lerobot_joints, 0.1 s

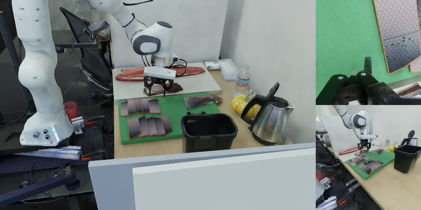R joints -1 5 10 -137 4 139 -68, 470 77 78, -9 1 -100, -95 30 9, 67. Camera 285 -944 741, 15 81 -57, 98 -18 0
{"j1.pos": -0.9, "j2.pos": 5.5, "j3.pos": 9.6, "j4.pos": -137.5, "j5.pos": 3.9, "j6.pos": 139.2, "j7.pos": -68.0, "grip.pos": 76}

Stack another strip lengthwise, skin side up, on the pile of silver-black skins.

{"j1.pos": -1.9, "j2.pos": 4.7, "j3.pos": 9.3, "j4.pos": -138.2, "j5.pos": 3.8, "j6.pos": 138.5, "j7.pos": -74.5, "grip.pos": 76}
